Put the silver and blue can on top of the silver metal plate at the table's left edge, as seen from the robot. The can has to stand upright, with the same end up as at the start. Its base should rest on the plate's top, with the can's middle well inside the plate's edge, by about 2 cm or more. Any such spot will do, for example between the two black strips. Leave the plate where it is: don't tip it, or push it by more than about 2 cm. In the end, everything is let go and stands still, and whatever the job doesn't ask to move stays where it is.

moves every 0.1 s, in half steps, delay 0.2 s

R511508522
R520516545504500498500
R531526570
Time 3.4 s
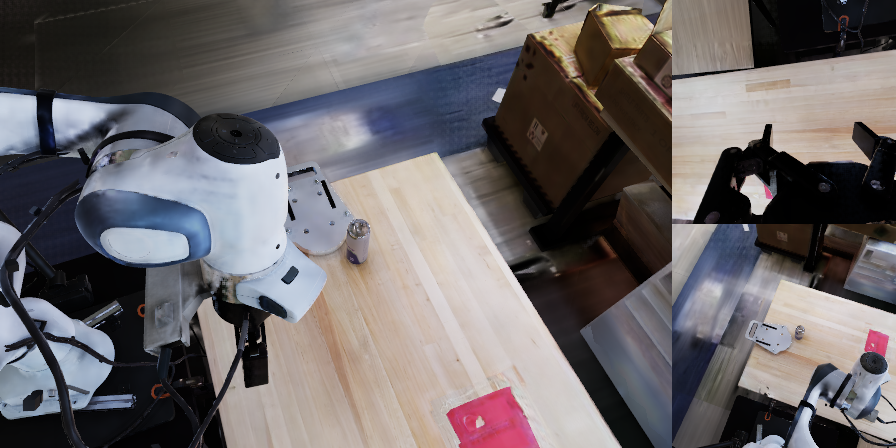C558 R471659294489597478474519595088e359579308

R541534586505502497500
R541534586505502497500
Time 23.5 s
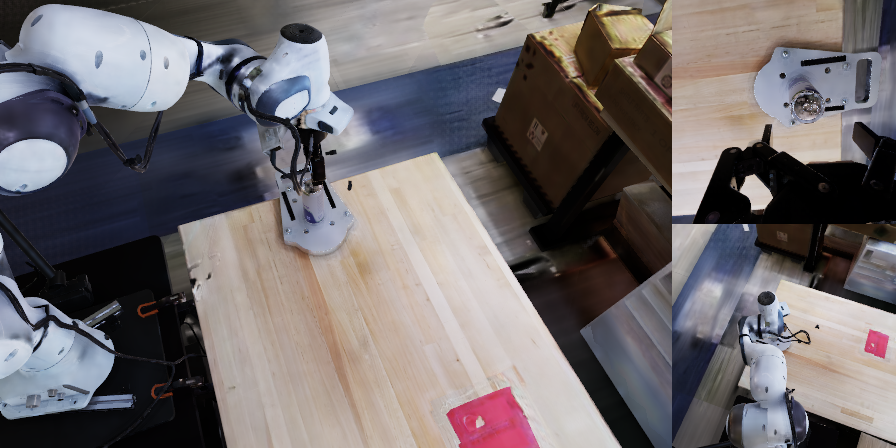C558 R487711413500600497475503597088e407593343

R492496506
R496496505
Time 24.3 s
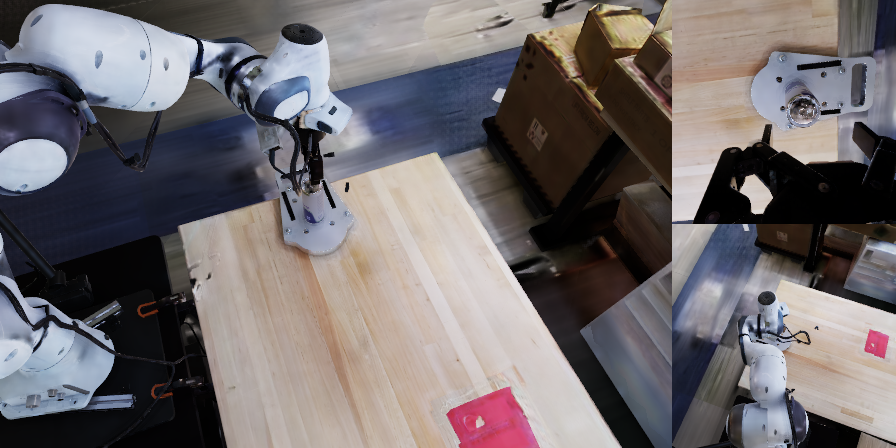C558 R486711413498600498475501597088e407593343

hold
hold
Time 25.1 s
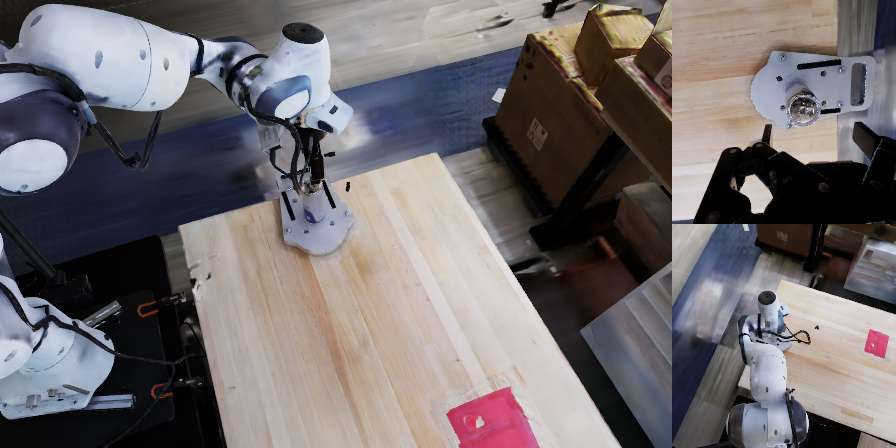C558 R486711414498600498475501597088e407593343

hold
hold
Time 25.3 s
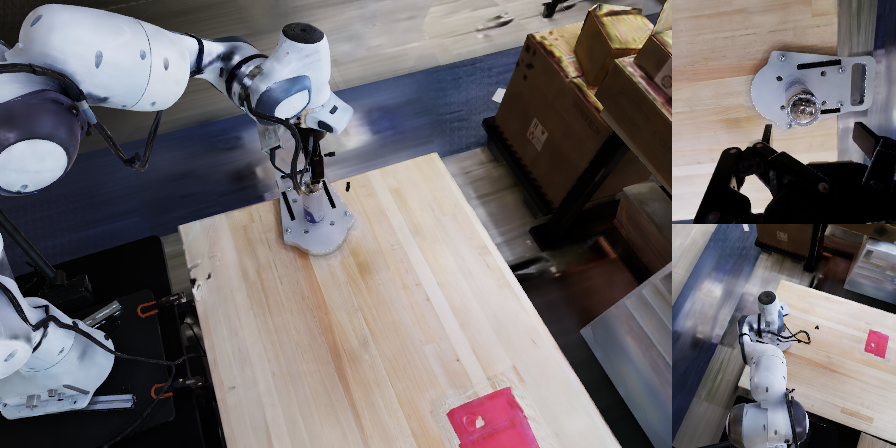C558 R486711414498600498475501597088e407593343

hold
hold
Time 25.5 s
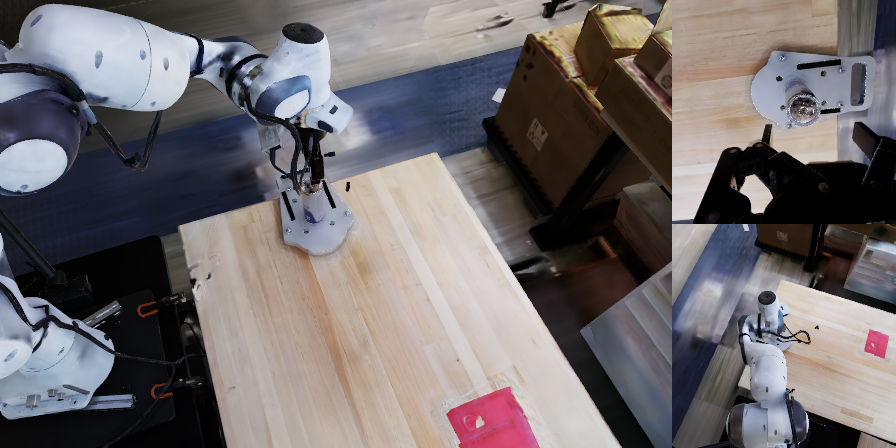C558 R486711414498600498475501597088e407593343

hold
hold
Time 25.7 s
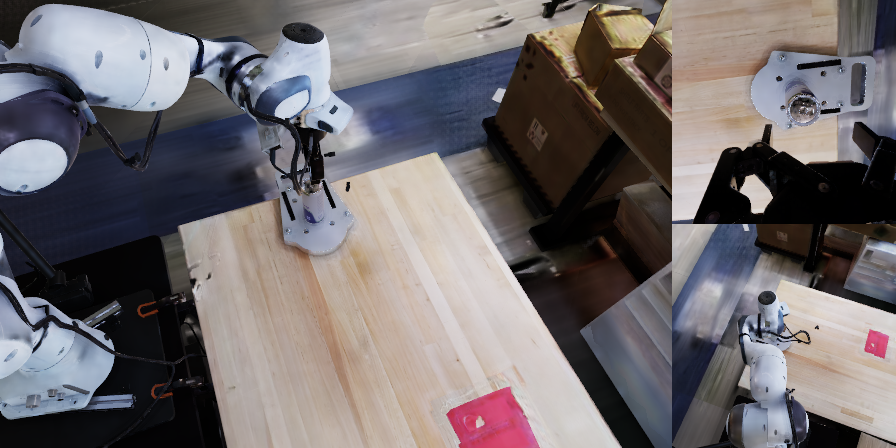C558 R486711414498600498475501597088e407593343

done
